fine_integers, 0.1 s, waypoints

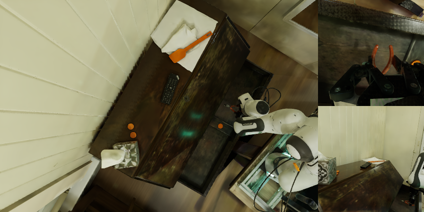R 368 -111 -36, 7 4 -100, -39 92 1, 50. Camera 701 264 1672, 3 -3 -100, -75 -67 0
36809,-11056,-3634,-6139,30011,446,5006

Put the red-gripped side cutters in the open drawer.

38025,-11604,-9438,-6329,29803,336,950
